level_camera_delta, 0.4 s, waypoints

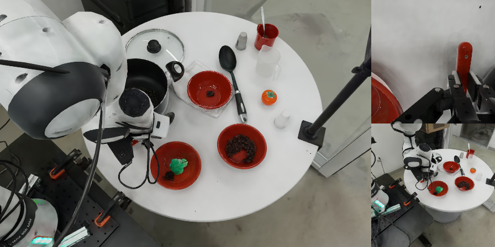R -156 906 411, -11 98 17, -59 -21 78, 15. Camera 950, 0 89 46, 100 0 0

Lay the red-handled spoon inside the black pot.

R489307517498477501485
